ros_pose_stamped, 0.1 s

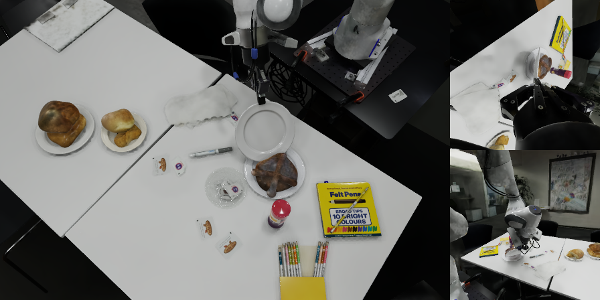R 453 -31 160, 26 50 -82, 40 72 57, 3. Camera 960 333 1037, -32 -33 -89, -72 70 0
pose: {position: {x: 0.4535, y: -0.0315, z: 0.1596}, orientation: {x: 0.235, y: 0.926, z: 0.288, w: 0.070}}
gripper: {position: 0.0028}

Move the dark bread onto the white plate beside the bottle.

pose: {position: {x: 0.4352, y: -0.0662, z: 0.1607}, orientation: {x: 0.227, y: 0.928, z: 0.285, w: 0.071}}
gripper: {position: 0.0000}
